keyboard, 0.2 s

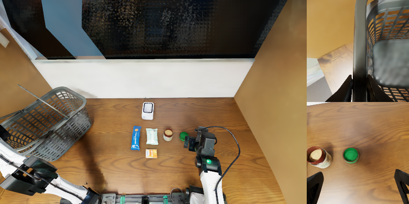R 244 712 322, 11 67 74, 99 0 -15, 97. L -710 583 249, -55 82 18, 51 16 84, 19. Camera 916, 0 77 64, 100 0 0

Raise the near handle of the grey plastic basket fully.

L> f2 l1 z40
